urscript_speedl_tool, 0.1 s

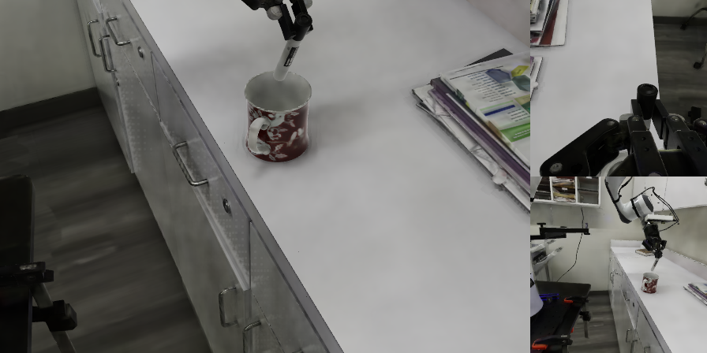R 35 399 646, 34 68 -65, -89 1 -45, 17. Camera 629, 0 70 71, 100 0 0

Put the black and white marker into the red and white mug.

speedl(in_tool([-0.024, -0.001, -0.022, 0.08, 0.06, -0.08]), a=5)
rq_move(255)
